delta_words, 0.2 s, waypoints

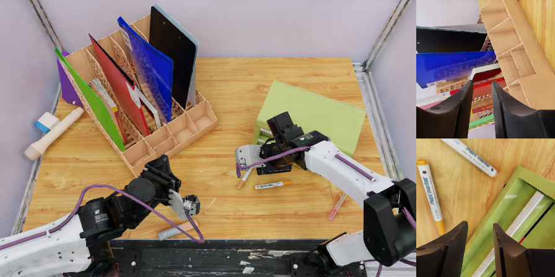R 184 889 449, -31 91 29, -13 -34 93, 32. L -114 778 388, 51 36 78, -10 93 -36, 22. Camera 972, -1 86 51, 100 1 0

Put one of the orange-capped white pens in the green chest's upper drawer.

R right 6 down 14 near 29 tipnear 7 ccw 1 tipright 2 open 1 L up 3 near 1 tipright 1 close 1
